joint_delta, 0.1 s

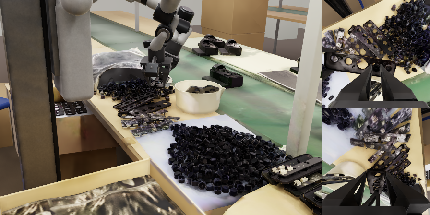R joints -86 20 -110 -105 -74 -33 -25, 275 3 120, 9 12 -99, -82 57 -1, 48. L joints -59 24 -73 -69 -28 -77 -77, 338 99 124, -35 14 -92, 41 91 -1, 20. Camera -252 -1097 493, 42 84 -35, 90 -44 2

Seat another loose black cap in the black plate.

R500500500500500500500482 L503500503498491496500486
